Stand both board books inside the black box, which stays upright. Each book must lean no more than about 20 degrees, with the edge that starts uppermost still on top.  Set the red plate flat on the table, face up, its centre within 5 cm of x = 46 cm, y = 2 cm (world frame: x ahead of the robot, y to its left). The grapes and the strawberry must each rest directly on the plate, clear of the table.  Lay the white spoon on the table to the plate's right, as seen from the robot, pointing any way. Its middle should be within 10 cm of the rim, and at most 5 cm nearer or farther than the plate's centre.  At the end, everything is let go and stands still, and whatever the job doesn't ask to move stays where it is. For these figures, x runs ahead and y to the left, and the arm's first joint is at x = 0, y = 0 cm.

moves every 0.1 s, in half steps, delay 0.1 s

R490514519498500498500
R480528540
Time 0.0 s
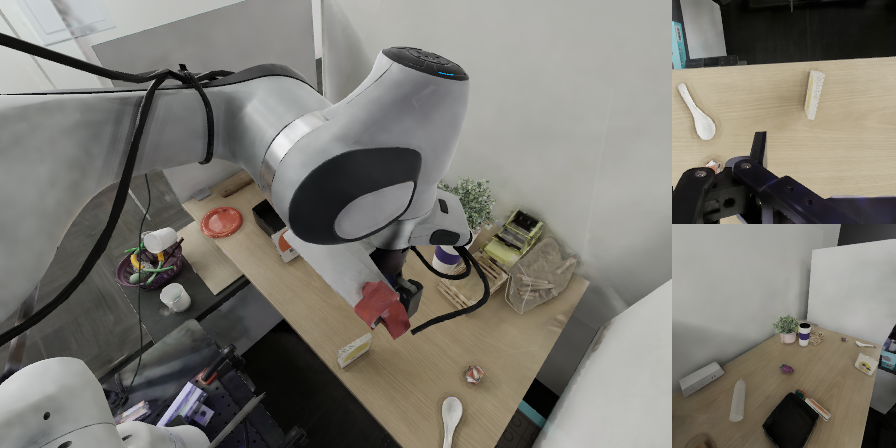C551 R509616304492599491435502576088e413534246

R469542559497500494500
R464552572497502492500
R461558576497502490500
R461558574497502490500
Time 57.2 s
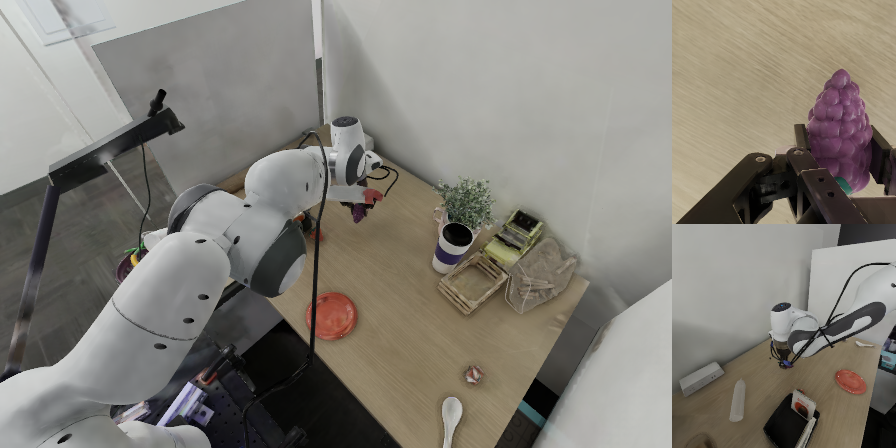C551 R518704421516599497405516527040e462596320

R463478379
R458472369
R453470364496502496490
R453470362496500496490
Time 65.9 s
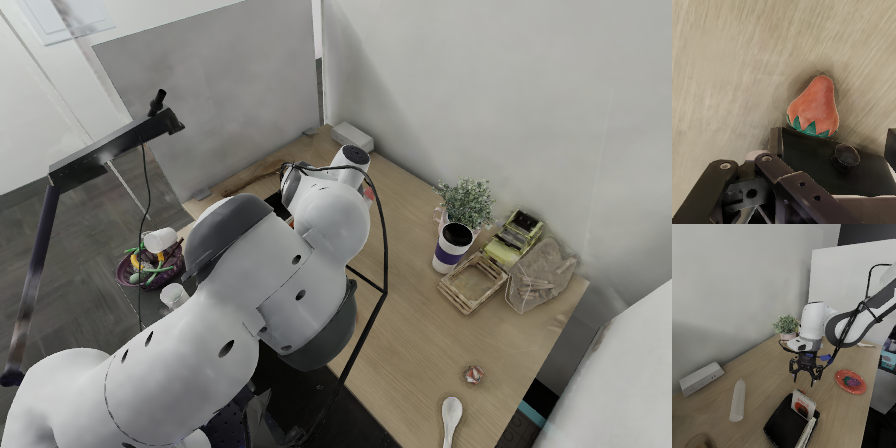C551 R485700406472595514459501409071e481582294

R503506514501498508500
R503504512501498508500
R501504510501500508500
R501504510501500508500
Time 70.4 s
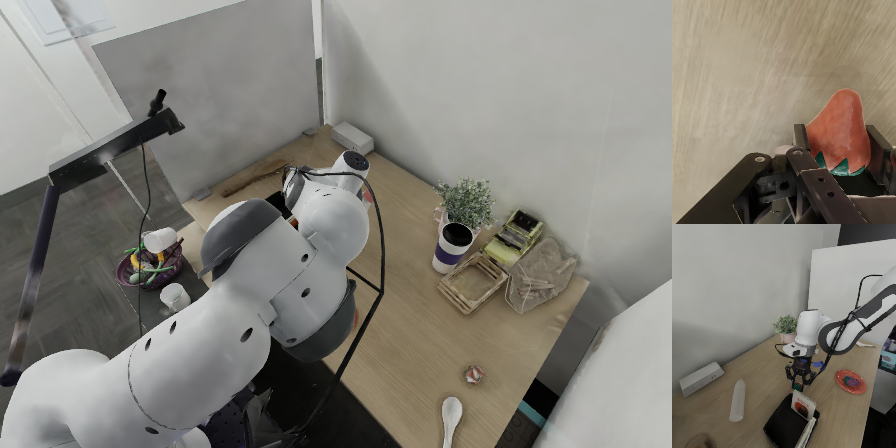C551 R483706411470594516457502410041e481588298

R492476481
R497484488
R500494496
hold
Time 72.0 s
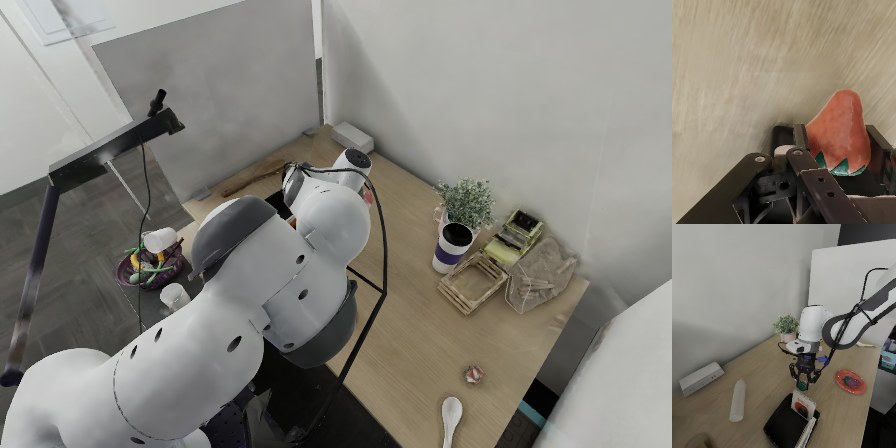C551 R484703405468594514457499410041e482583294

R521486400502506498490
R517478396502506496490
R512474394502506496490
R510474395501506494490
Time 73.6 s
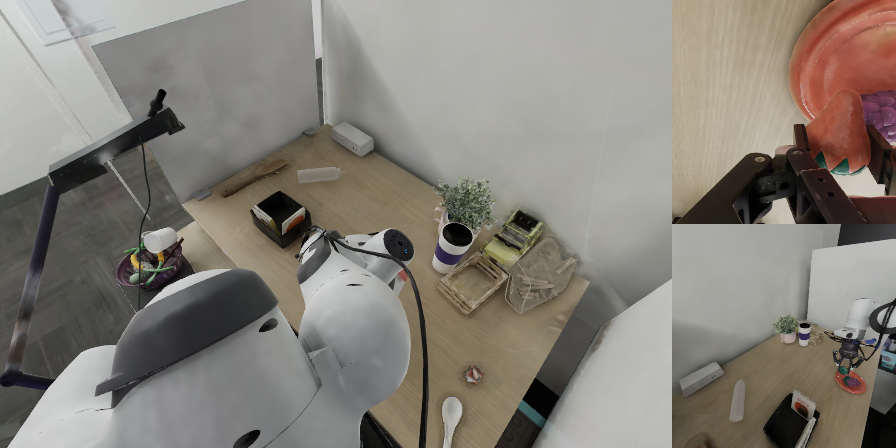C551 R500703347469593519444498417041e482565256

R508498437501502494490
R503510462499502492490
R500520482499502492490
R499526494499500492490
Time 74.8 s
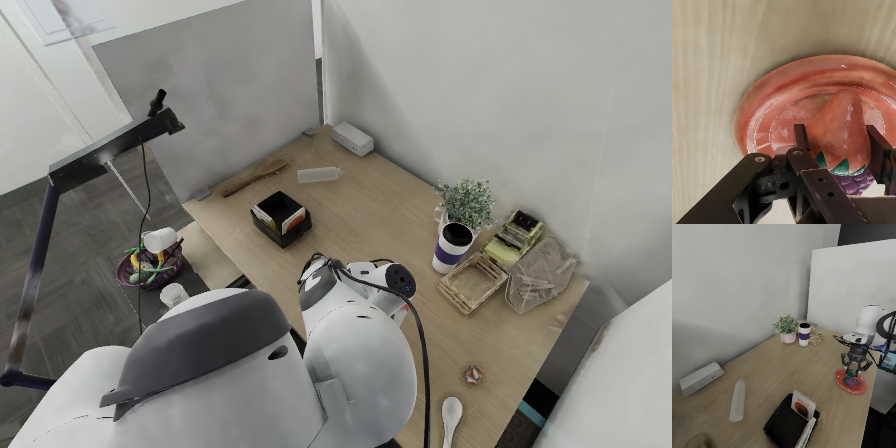C551 R500712337469593519442497419041e483566254

R507512513501498494490
R509508511501498494490
R511506511501500494490
R511506511501500494490
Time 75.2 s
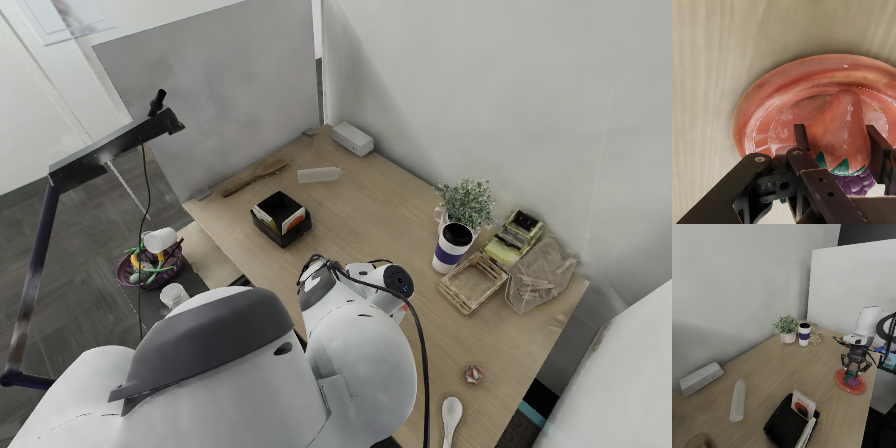C551 R500712338469593519442498418041e484567255

R511506511501500494490
R509506509
R507504507
R505502506
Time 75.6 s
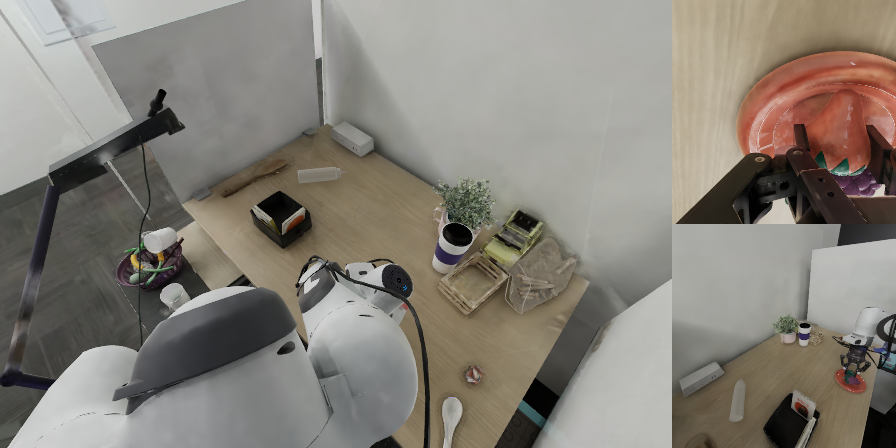C551 R501713338471594520443500418041e484567255

hold
hold
hold
hold
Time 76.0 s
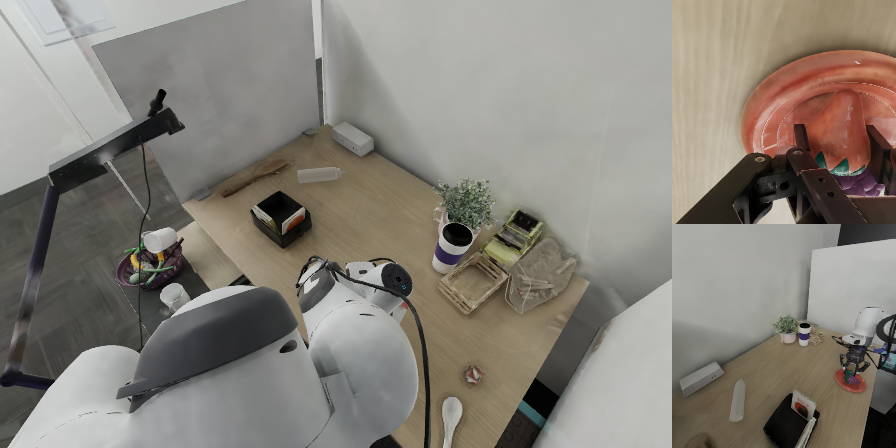C551 R501713339472594520442500418041e484567255

hold
R498500500500500500518
R498500500500500500518
R498500500500500500518
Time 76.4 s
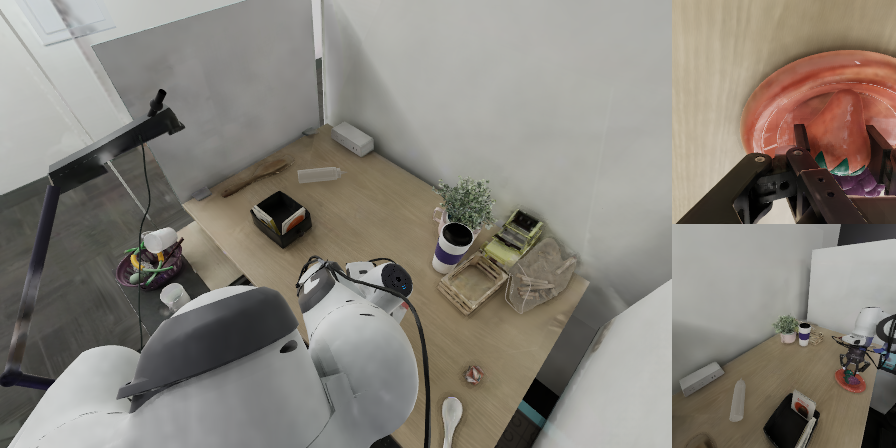C551 R501713339472594520442500418047e484567255

R498498500500500500512
hold
R500496500
R500496498
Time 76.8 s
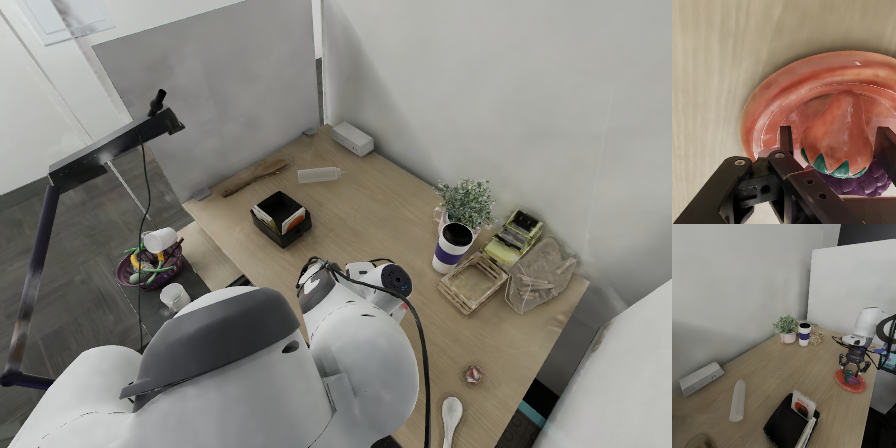C551 R501714339472594520442500419059e484567254

R500496498
R507472493
R515446489498504498500
R529432471494512497500
R538426450490518497500
R544438428486518497500
R543452416486516499500
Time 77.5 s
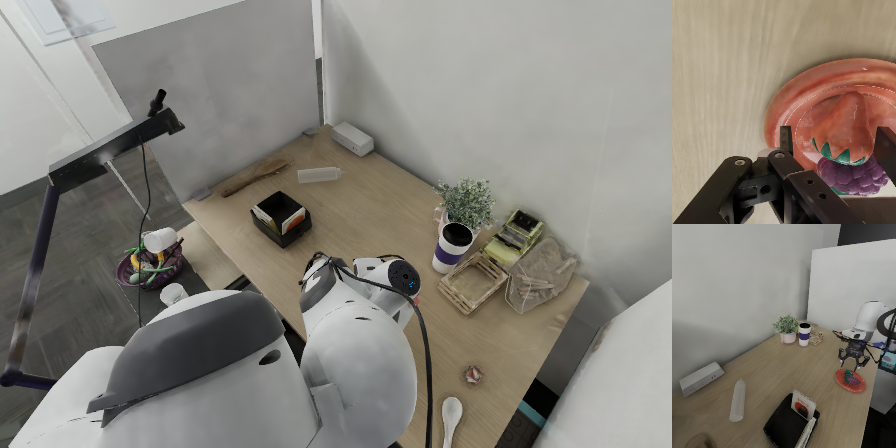C551 R509706337477595521437502423059e481563252

R536466414482526498491
R531474419480536496491
R531480421475544494494
R533480421475548492500
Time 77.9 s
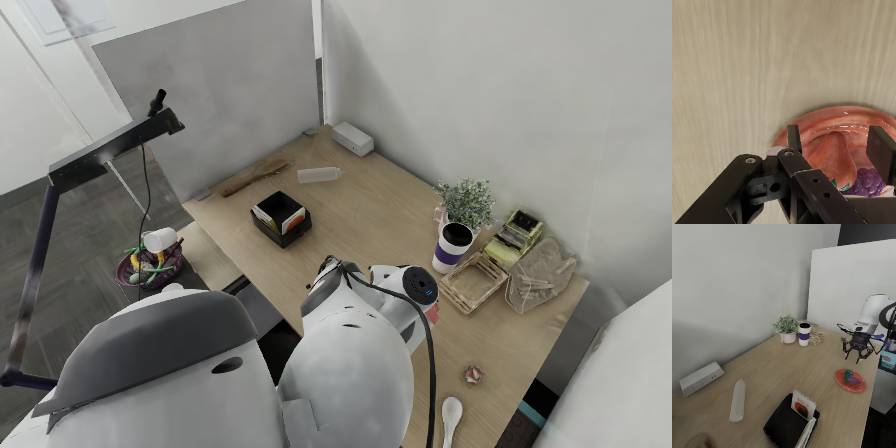C551 R517703327482597517425498433050e477559251

R541480420475550488500
R547478419475550488500
R551480417475550488500
R553480417477548488500
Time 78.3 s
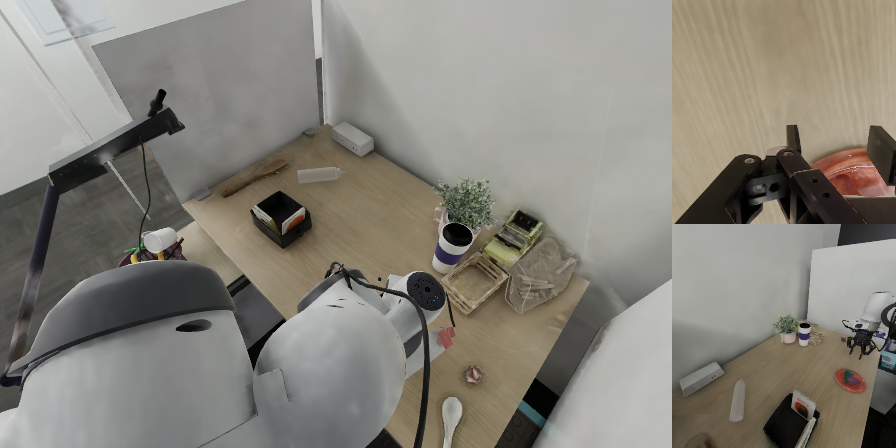C551 R526702316490599509411495455050e473555254

R557482416479546486500
R561482418479544488500
R561484420479544488500
R563486420479544488500
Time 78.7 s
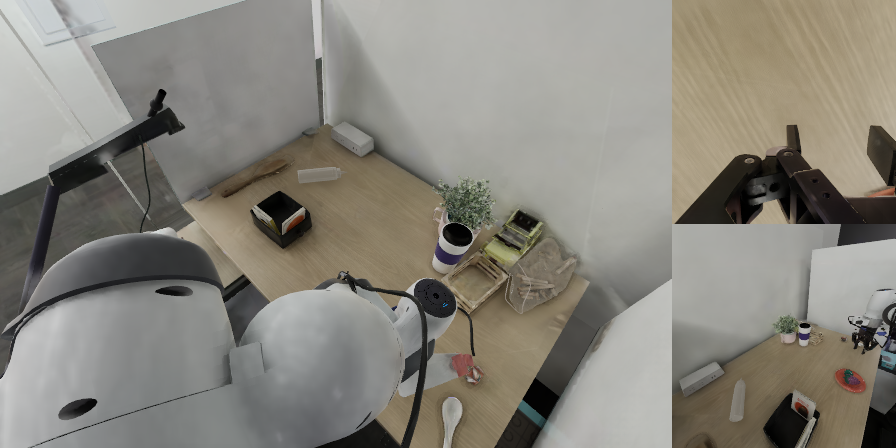C551 R535701305498600501403498477050e471553258

R561488420477544490500
R559490420477546490500
R553490423475548490500
R551492423473550492500
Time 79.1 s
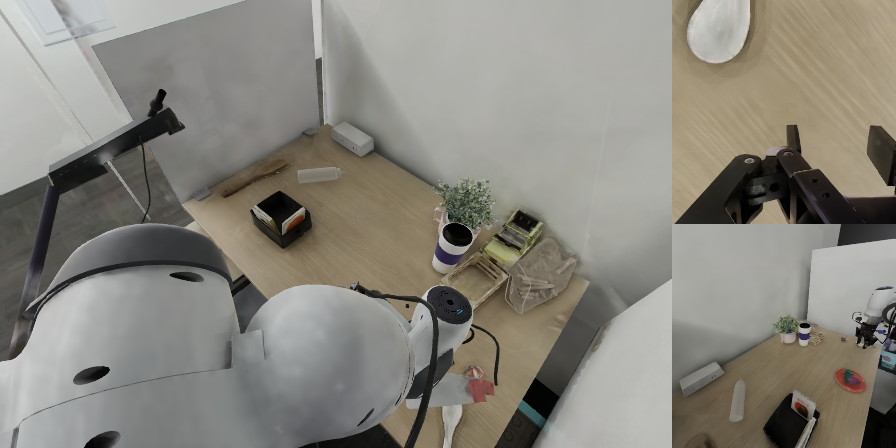C551 R545700295504600493400504497050e471553260

R546494430473552492500
R544498434473552494500
R541504438480540496500
R537510444484528499500
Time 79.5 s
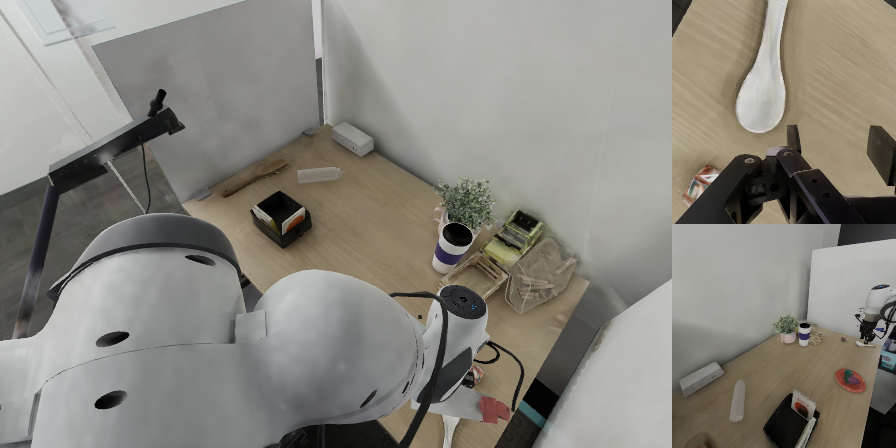C551 R553698286507598481403511522050e471554263

R531512447488518503500
R520512458490512505500
R515516463492510505500
R509520469492508505500
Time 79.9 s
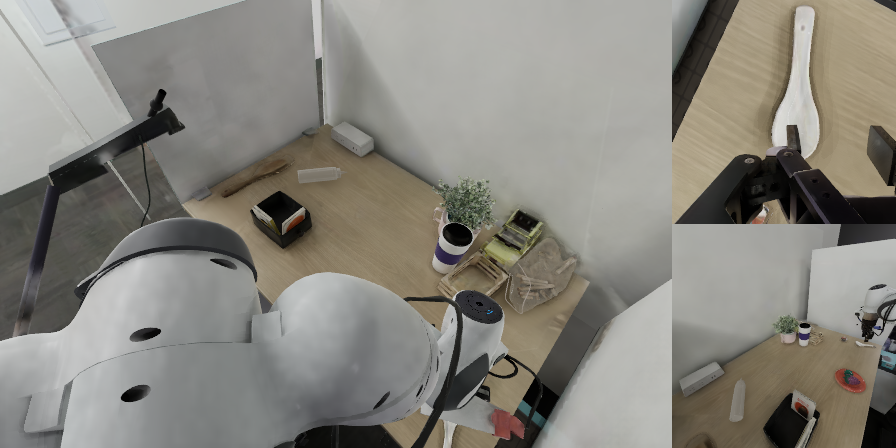C551 R559698279507597476406514530050e473556263

R505520471494506505500
R503520472494506505500
R504520474494506505500
R504520474494506505500
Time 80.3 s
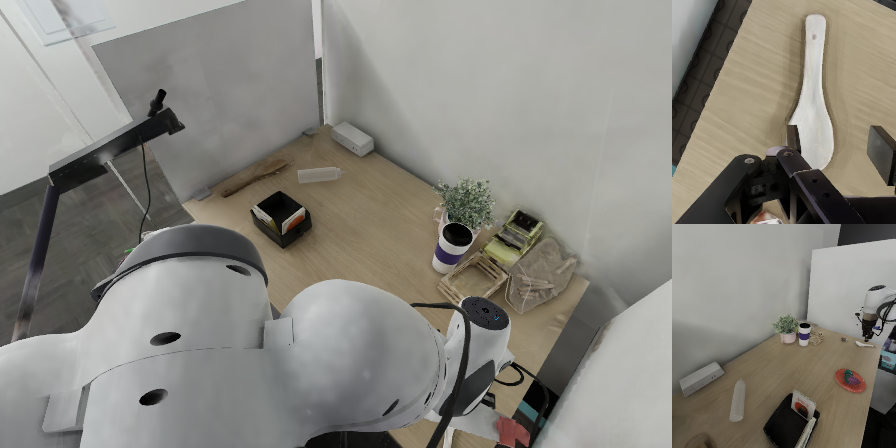C551 R561700277507597475407515532050e475557263

R504520476494504505500
R502518478494504505500
R498514482495504507500
R497512486497502506500
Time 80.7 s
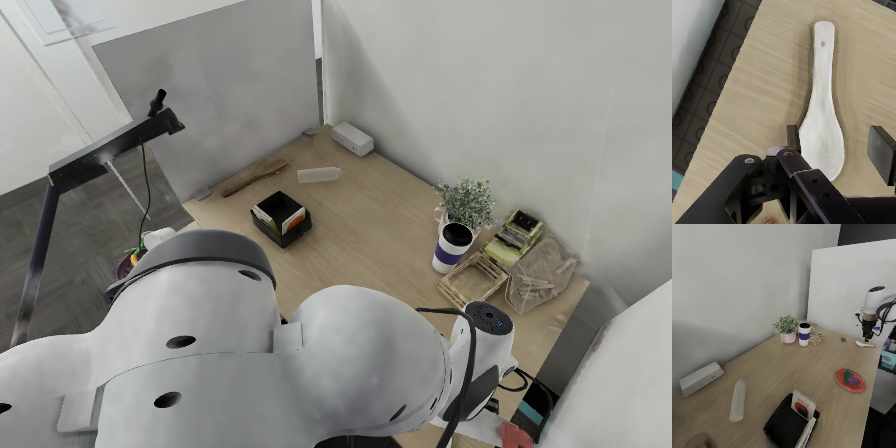C551 R562701275507596475407515534050e476558263

R493510489497502506500
R491510487497502506500
R491510487497502506500
R491508489496502504500
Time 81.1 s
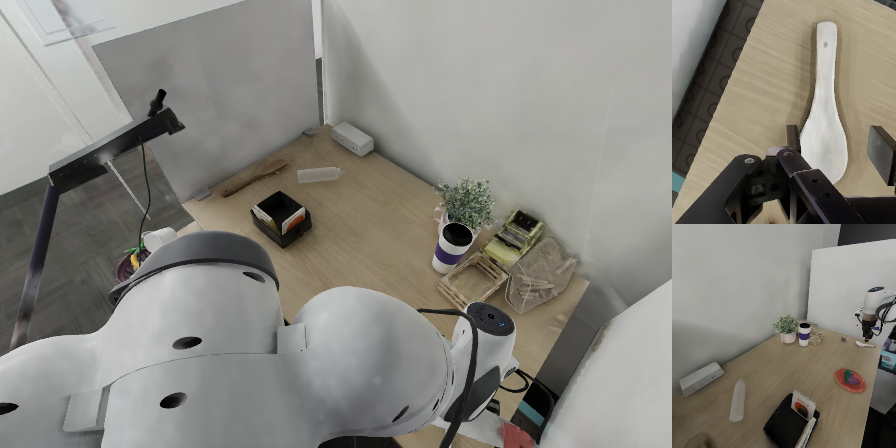C551 R562702274506596474407515534050e476559263

R495506492
R498502496
hold
hold
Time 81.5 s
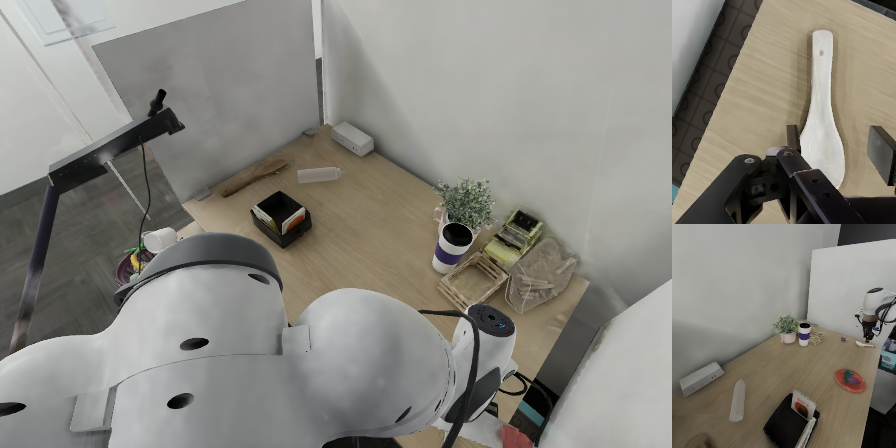C551 R561702273504596473407514534050e477560263

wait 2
R501524492
R503548484
R506574477
R510588477
R513572487
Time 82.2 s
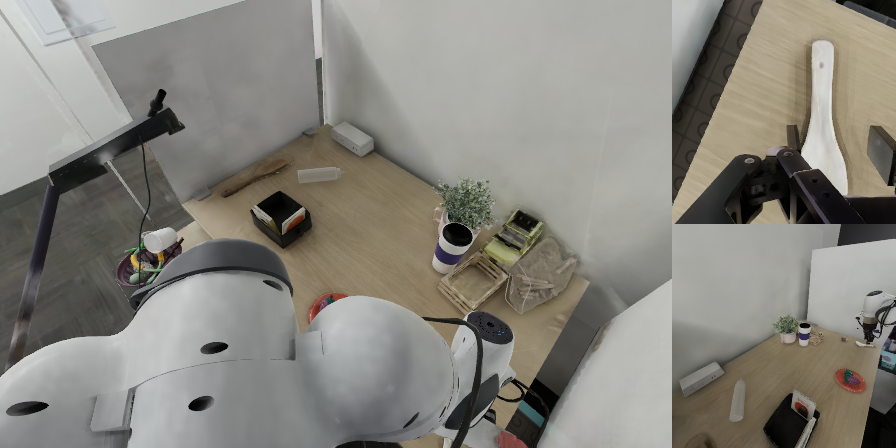C551 R561709270502596471407513535050e480563263

R514546499504498496495
R515522507504496496495
R515506509504496496488
R513500509504496496492
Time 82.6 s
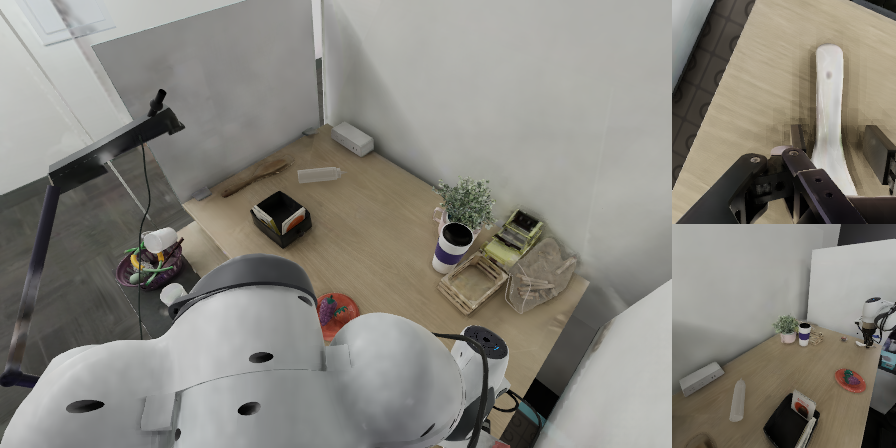C551 R561715268502596471407512535043e483567263

R509500509504498496485
R507502509504498496491
R505504508502498498465
R502504504502498498472
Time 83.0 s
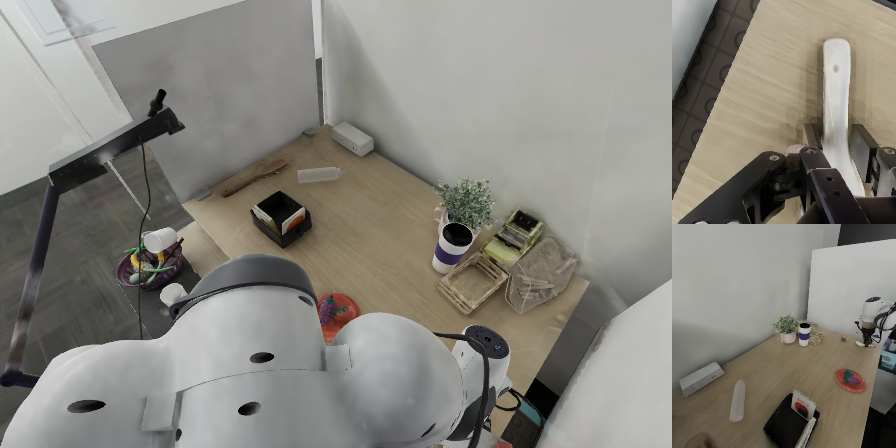C551 R562715269503596472407513534025e483567263

R500504502500498498475
R498504500500498500477
R496504500500500500477
R496504500500500500477
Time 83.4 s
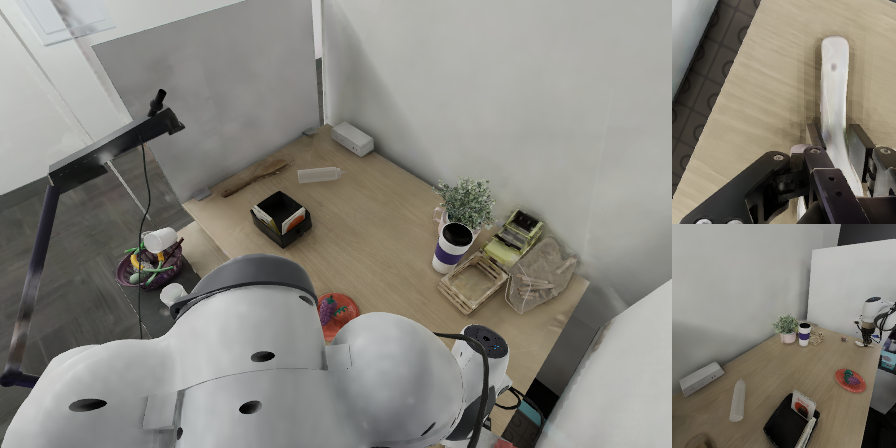C551 R563715270505596472407514533024e483566263

R496480502
R495458507
R493432509
R493406511
R487414507
R478432502
R472454499501502508490
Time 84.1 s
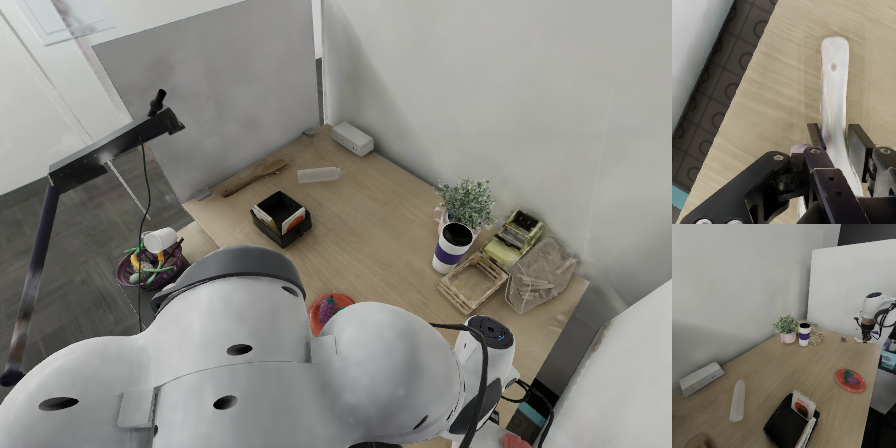C551 R566707271508596473407517533023e481563263

R470472497501502508490
R472478497501502508490
R474478496499502508490
R480476498501502506490
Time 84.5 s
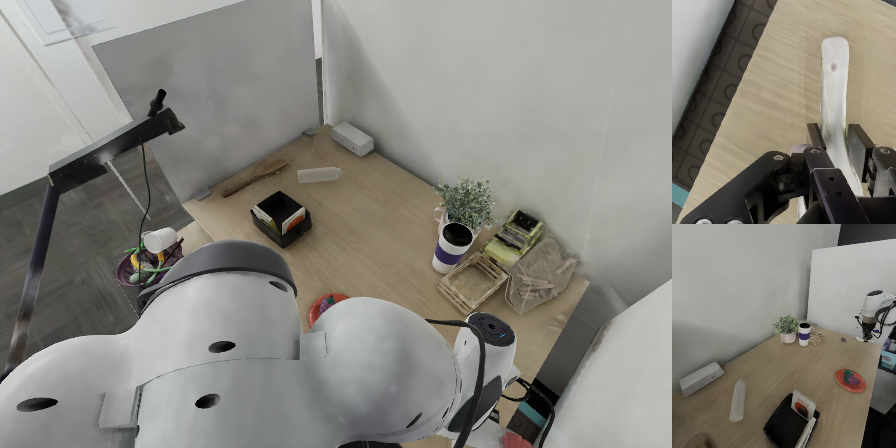C551 R564706271506596473407515533023e479561263

R488480499
R494486499
R498496496
hold
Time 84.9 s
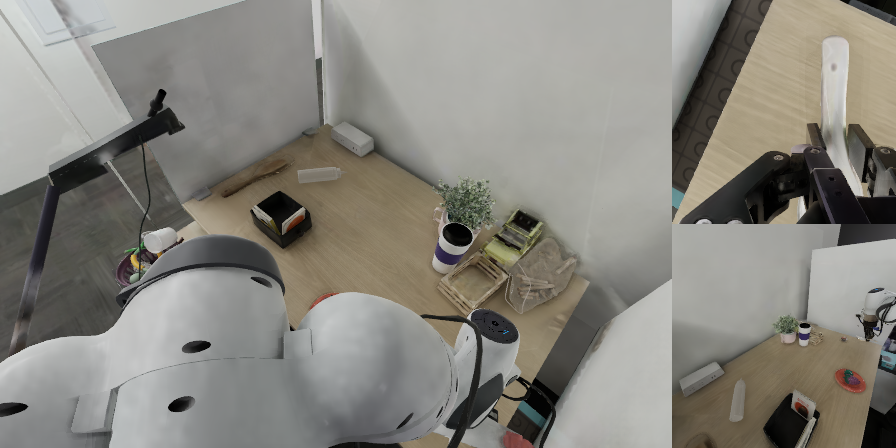C551 R562702271504596473407514534023e477559263

R502506500
R504506502
R504506504
R504506504
R506506503
R506506501
R506506501
R506504501
R490504519
R473502539500502500490
R455500556500504500490
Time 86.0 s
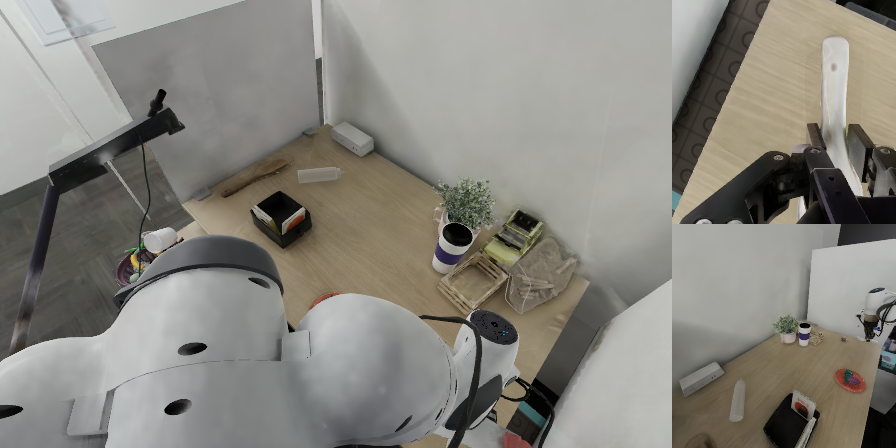C551 R561703272504596473407513534023e477559263

R440496568498506498490
R432492568498508498490
R428484565498508498490
R427478561498510498490
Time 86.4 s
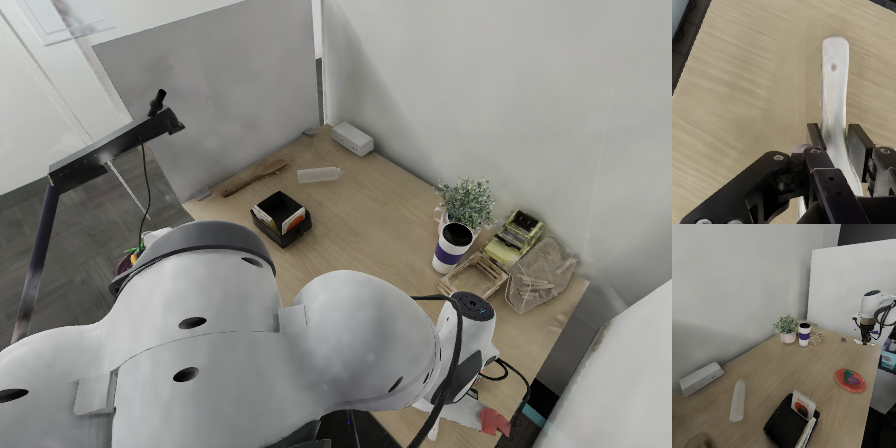C551 R554705282503596473407512535023e476559267

R427474557498510498490
R427474555498510498490
R425476555498510498490
R423476555496510498490
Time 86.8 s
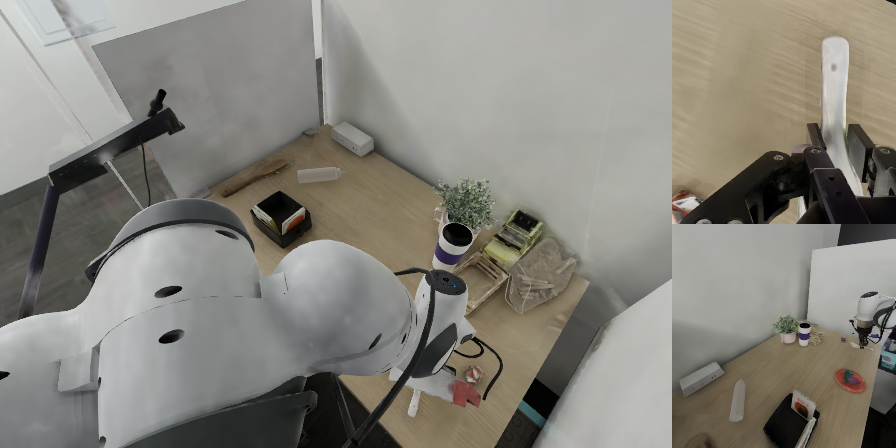C551 R544705294502597474408512538023e472556271

R423478555496512498490
R425480555496512498490
R427480553496512498490
R429484553496512498490
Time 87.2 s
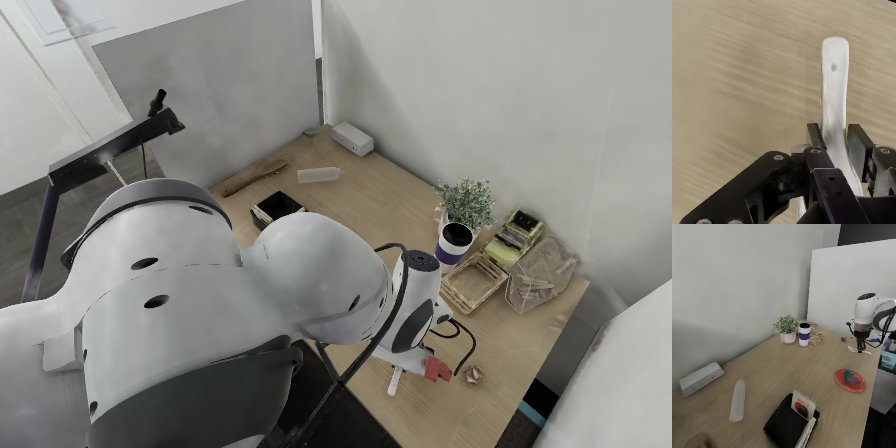C551 R534705305501597474410512542023e469555275

R428486551496510498490
R430494551496508496490
R436500544496506496490
R452500528496506496490
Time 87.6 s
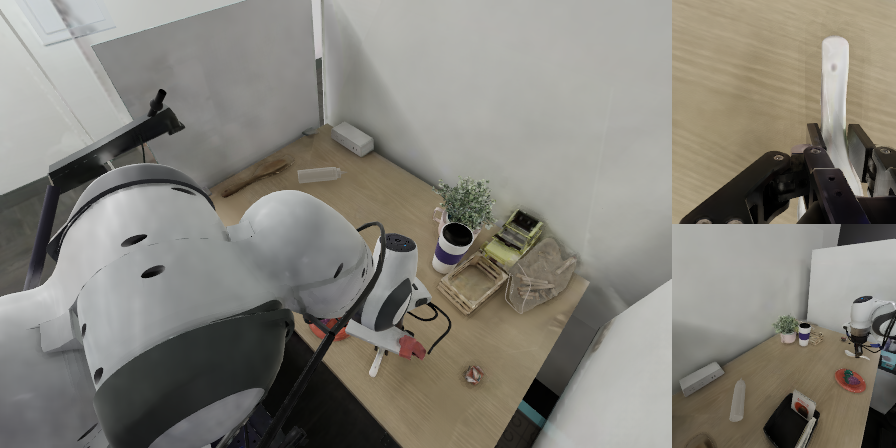C551 R525706314500596473411512544023e467554279

R471510513498506496490
R486520499498506498490
R495528492498506498490
R499532494498506498490
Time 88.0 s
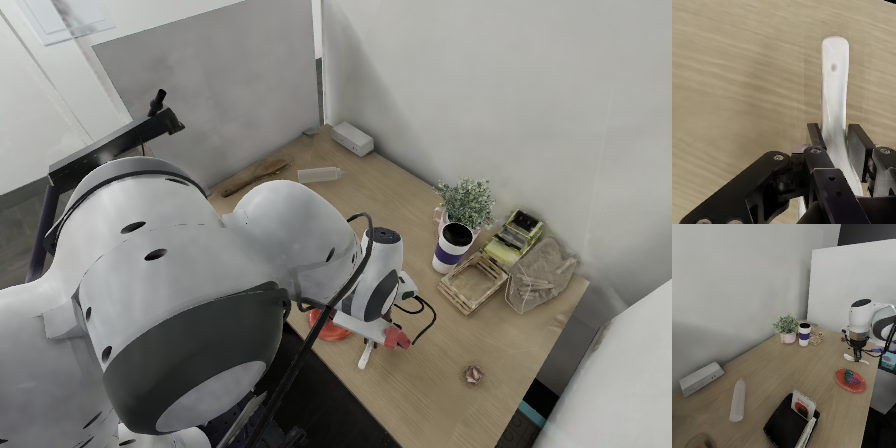C551 R520708316499596473412512545023e466555281

R504530498
R510526501499502494490
R514524503501502494490
R516524505499500492490
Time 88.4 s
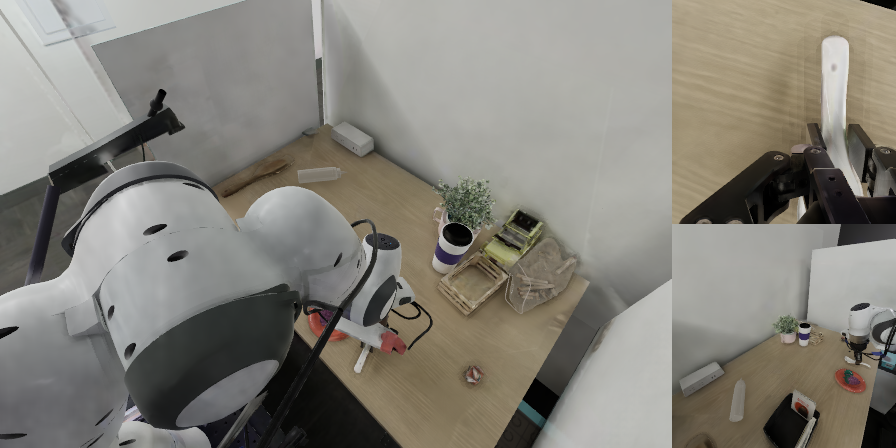C551 R519711316497596472412511547023e468556282

R516524505499500492490
R516522505499500492490
R516516505499500492490
R518510502499500492490
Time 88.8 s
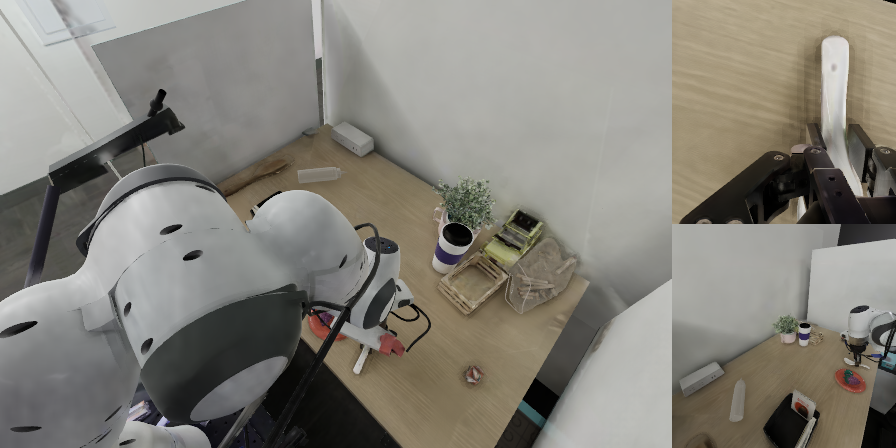C551 R519714316497596472412511547023e469558283

R518506502499500492490
R518504502499500492490
R516504503499500492490
R512504503
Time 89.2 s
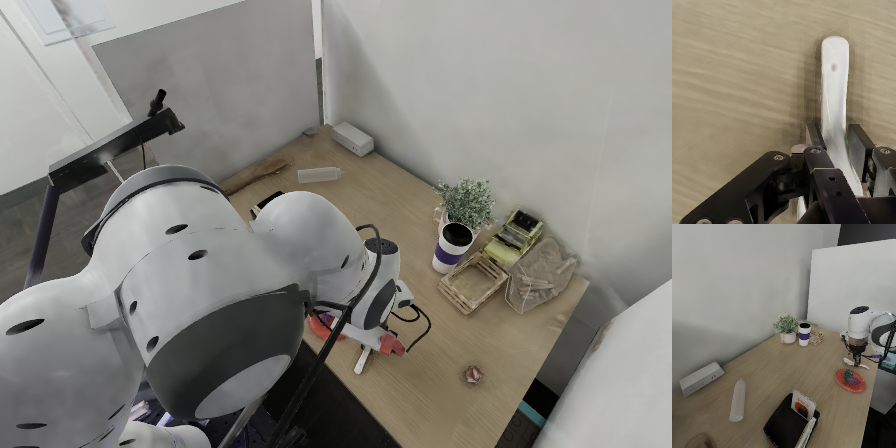C551 R520715316498596472413512547023e469559283

R508502501
R504502502
hold
hold
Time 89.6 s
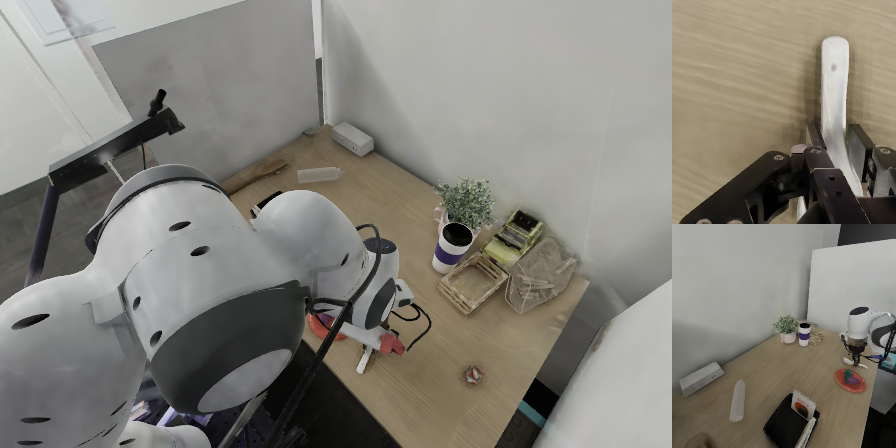C551 R521715316501596472413514547023e469559284

hold
hold
R500500498500500502527
R500500498500500502527
R500500498500500502526
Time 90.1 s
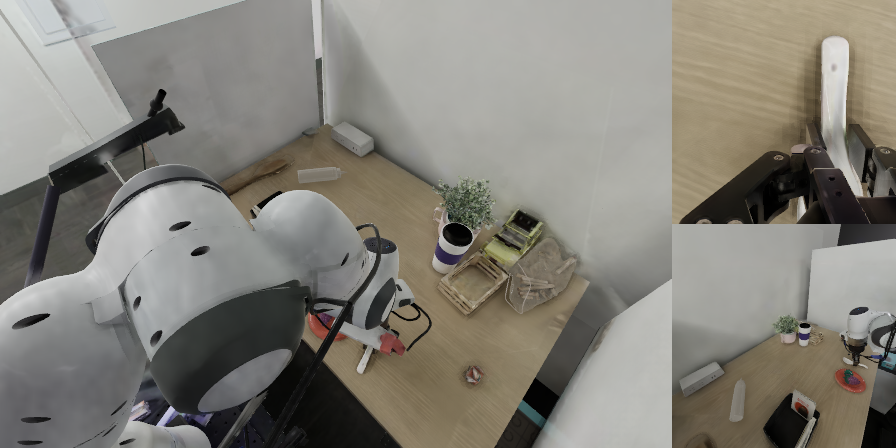C551 R521715316501596472413514547031e469559284

R500500498500500502518
R498498498500500502509
hold
R498478504
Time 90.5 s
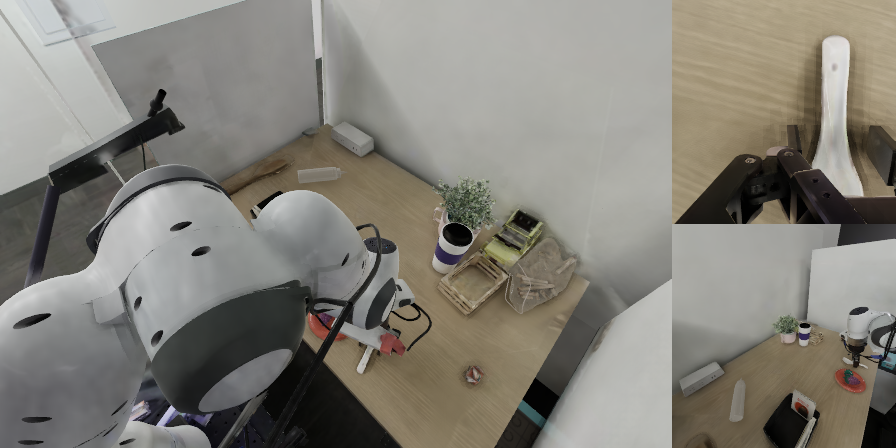C551 R521715316501596472413514547050e469559284

R499458510
R497434514
R491414515
R489400511
R486394505
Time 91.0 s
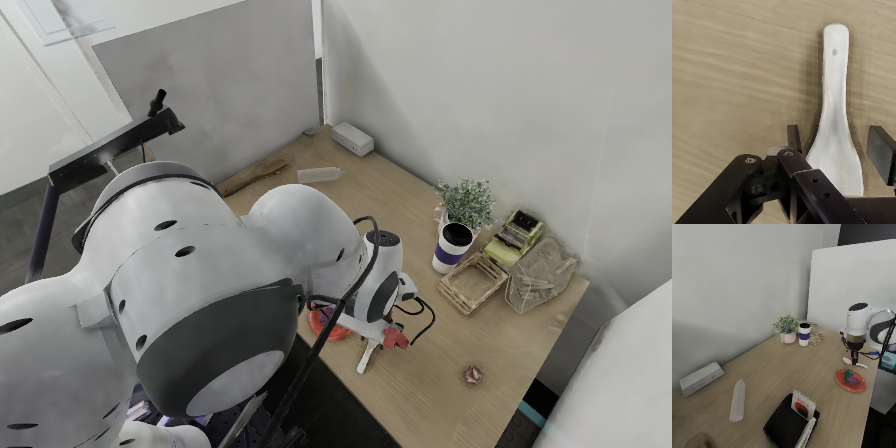C551 R523710319501596473413514548050e467557283

R484394499498498502538
R479396494498498502538
R477398488498500504536
R472398484498500504527
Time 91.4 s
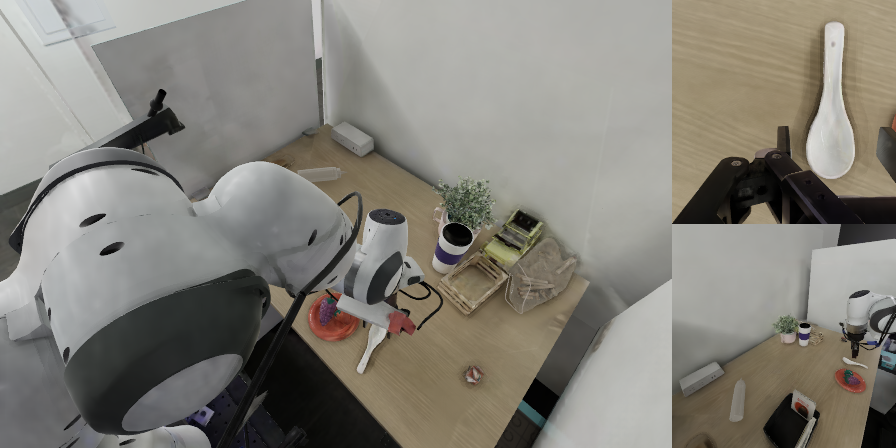C551 R524695321502596473413515547070e460550280

R470424485498500504518
R470450485498500504509
R468472485
R470486485
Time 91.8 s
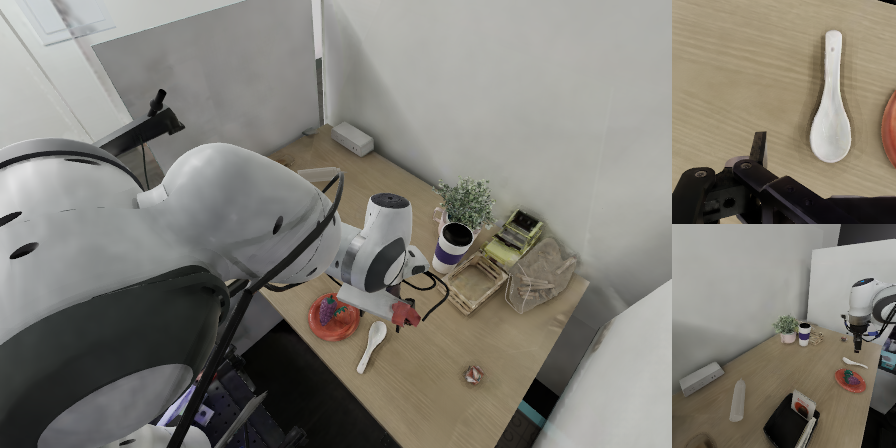C551 R524687321502596473413515547088e456546277

R473488486
R475486488
R479486490
R485486493
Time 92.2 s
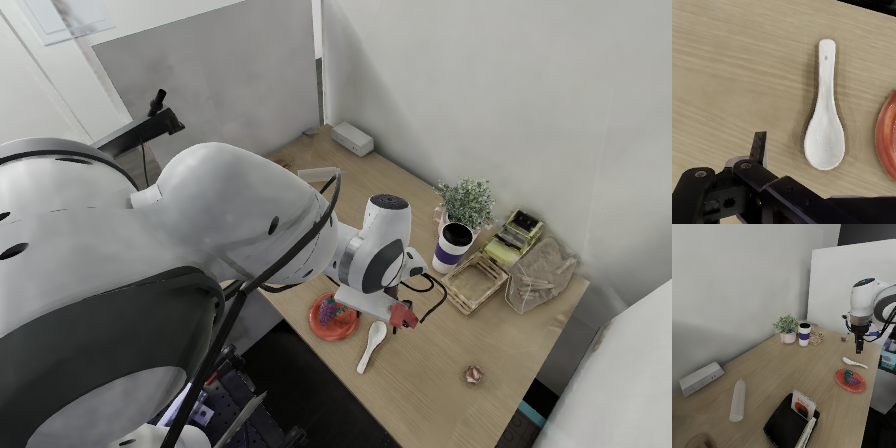C551 R522687320500596473413514547088e455546277

R491490495
R496496498
hold
hold
